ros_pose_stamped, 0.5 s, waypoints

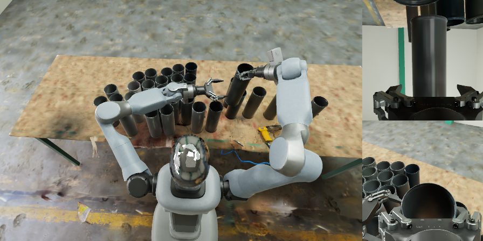R 539 -264 518, 64 37 -68, 49 -87 -1, 87. L 518 -196 423, 18 -98 -3, 98 18 7, 103. Camera -198 14 1224, 53 3 -85, 4 -100 -1
right_pose: {position: {x: 0.5392, y: -0.2637, z: 0.5184}, orientation: {x: -0.885, y: -0.232, z: -0.388, w: 0.106}}
right_gripper: {position: 0.0872}
left_pose: {position: {x: 0.5181, y: -0.1964, z: 0.4227}, orientation: {x: 0.480, y: 0.534, z: -0.426, w: 0.551}}
left_gripper: {position: 0.1029}

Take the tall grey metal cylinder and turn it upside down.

right_pose: {position: {x: 0.5394, y: -0.2634, z: 0.5360}, orientation: {x: -0.883, y: -0.232, z: -0.393, w: 0.107}}
right_gripper: {position: 0.0461}
left_pose: {position: {x: 0.5202, y: -0.1954, z: 0.4238}, orientation: {x: 0.478, y: 0.534, z: -0.425, w: 0.553}}
left_gripper: {position: 0.1032}
